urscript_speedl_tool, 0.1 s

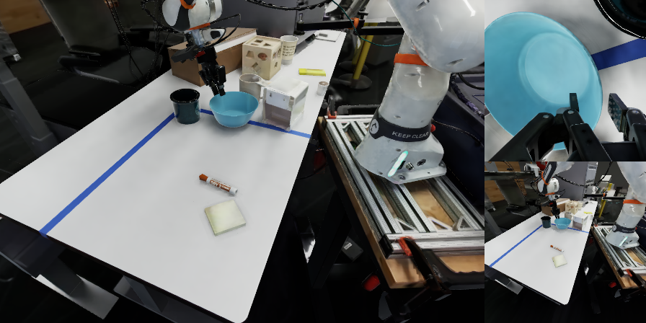R -84 459 875, 30 92 -26, -63 40 67, 37. Camera 535, 0 68 74, 100 -1 0

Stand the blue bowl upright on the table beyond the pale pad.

speedl(in_tool([-0.002, 0.001, 0.027, 0.00, 0.00, 0.00]), a=5)
rq_move(148)
